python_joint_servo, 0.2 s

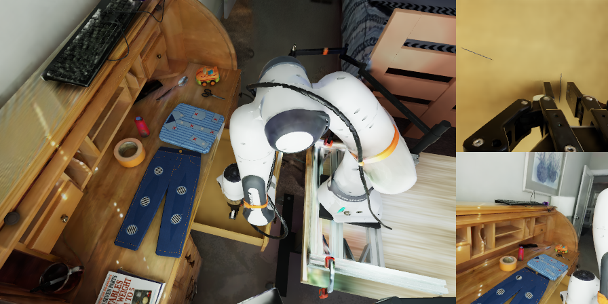R joints 13 42 1 -146 10 188 4, 361 69 31, -4 -2 -100, 3 100 -2, 22. Camera 315 458 1109, 11 -52 -85, -98 -20 0
arm.servo_j([0.221, 0.740, 0.009, -2.555, 0.179, 3.282, 0.074])
arm.gripper.move(0.022)

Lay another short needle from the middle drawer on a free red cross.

arm.servo_j([0.187, 0.774, 0.040, -2.551, 0.170, 3.346, 0.071])
arm.gripper.move(0.023)
